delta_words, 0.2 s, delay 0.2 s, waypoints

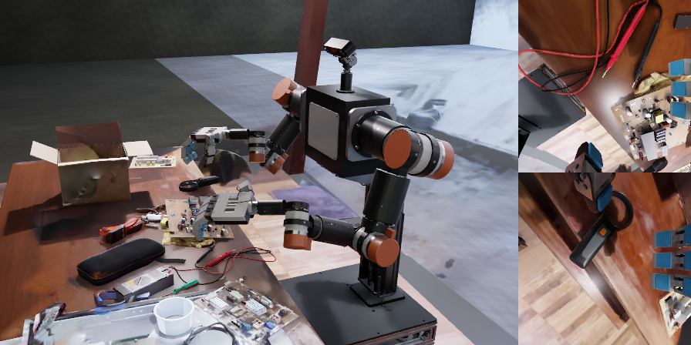R -254 730 2127, 0 100 0, 64 0 -77, 82, tips -101 -51 144, -127 -151 145, -100 -168 142, -70 -182 139. L -78 732 1543, 23 86 45, -93 33 -15, 125, tips -103 41 146, -145 186 137, -116 205 135, -85 217 135. Base. Head 0 40. Camera 838, 0 34 94, 100 0 0

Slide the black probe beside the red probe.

R right 0 tipaway 0 open 2t500499500i501501500m501501500r501501500 L left 2 up 16 tipaway 0 open 1t499500500i500500500m499501499r500499500 B500500500 E500499
